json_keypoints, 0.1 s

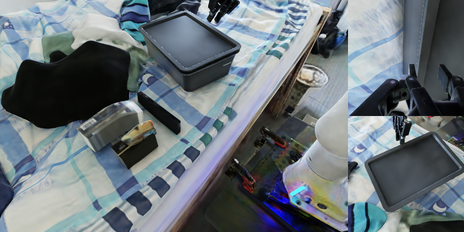R 577 -196 143, 32 30 -90, 20 91 37, 37. Camera 76 495 563, 48 -43 -76, -70 -71 -3
{"arm": {"points": [538.4, -231.5, 251.3, 570.9, -221.8, 132.7, 582.5, -170.1, 153.8]}}

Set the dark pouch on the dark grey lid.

{"arm": {"points": [525.8, -159.6, 272.8, 550.1, -155.7, 152.0, 561.1, -103.0, 169.1]}}
